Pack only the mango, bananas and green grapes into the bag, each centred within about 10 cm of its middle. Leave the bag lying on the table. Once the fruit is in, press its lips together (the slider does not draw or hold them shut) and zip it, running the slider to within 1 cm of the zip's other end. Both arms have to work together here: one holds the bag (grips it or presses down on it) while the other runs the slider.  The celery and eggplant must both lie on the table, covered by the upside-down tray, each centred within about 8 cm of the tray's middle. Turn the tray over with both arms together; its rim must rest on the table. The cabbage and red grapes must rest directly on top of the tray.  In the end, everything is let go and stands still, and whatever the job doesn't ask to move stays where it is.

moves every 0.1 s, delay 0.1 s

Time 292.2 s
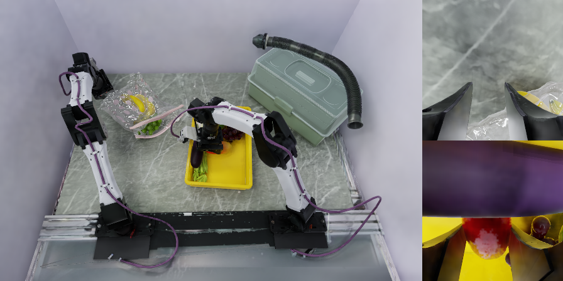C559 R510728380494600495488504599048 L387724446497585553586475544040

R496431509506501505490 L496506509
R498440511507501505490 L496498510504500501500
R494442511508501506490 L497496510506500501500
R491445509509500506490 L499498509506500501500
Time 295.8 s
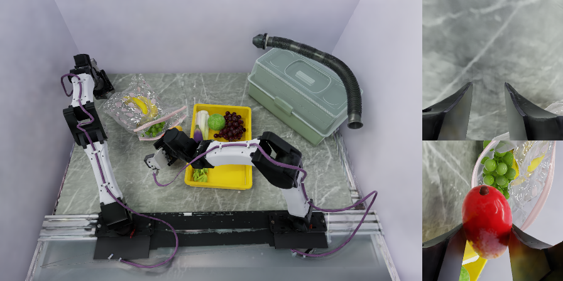C559 R463710381437557553457418537048 L386727448497583555586475543040

R499491509503503502490
R499491506502502502490
R498491504
R497493502
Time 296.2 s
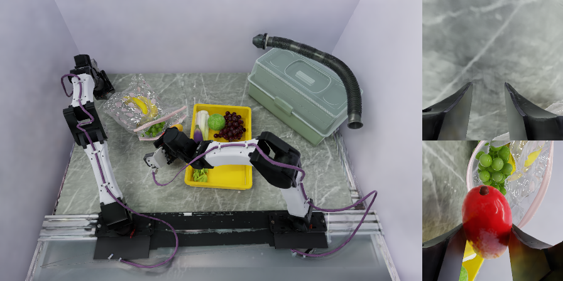C559 R463709383439555557459416536048 L387728448497584555586475544040

R497494502
R498497500
R500501500
R501503499
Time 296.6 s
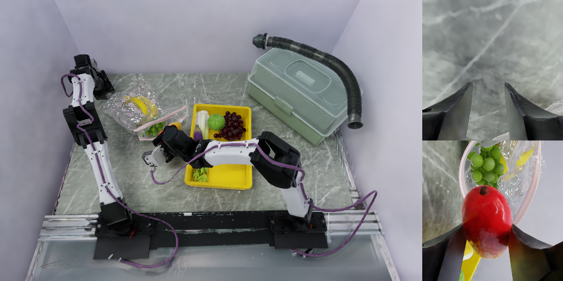C559 R462707384438553557460415535048 L387728448497584555586475544040

R501503499
R501503499
R501503499
R501503499
R501503499
R501503499
R501502499
R501502499
R501502499 L500503499
R501502499 L500503499
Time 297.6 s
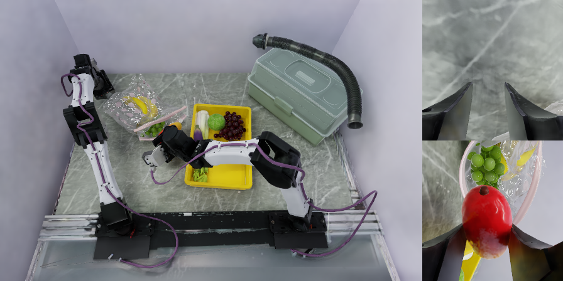C559 R462707384438553557460415535048 L386727448497583555587475543040

L500503499
L500503499
R499503501 L501503499
R498506503499501499490 L500503499
R497508505498502499490 L501503499
R496508507498503499490 L500503499
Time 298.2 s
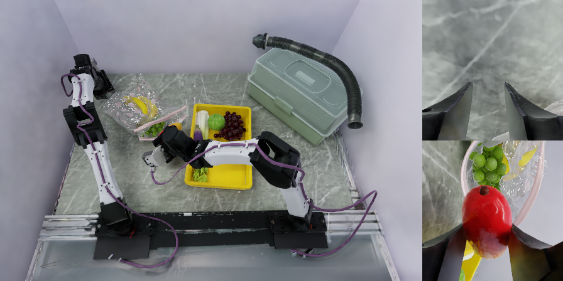C559 R462708384438554557459416536048 L386727448497583555587475543040

R496505507498504500490 L500503499
R496502507498505500490 L500503499
R496501508498505501490 L500502499
R496502509498506501490 L501502499
